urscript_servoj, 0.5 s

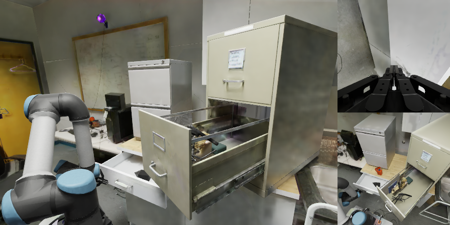R joints -126 -41 131 -179 -143 -25, 297 305 -92, 65 -47 -60, 69 2 72, 1. Camera -249 -574 580, 81 54 -23, 54 -84 -4
servoj([-2.1943, -0.7169, 2.2849, -3.1293, -2.4919, -0.4333])
rq_move(251)

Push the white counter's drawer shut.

servoj([-2.2479, -0.6834, 2.2367, -3.1839, -2.4989, -0.5305])
rq_move(255)
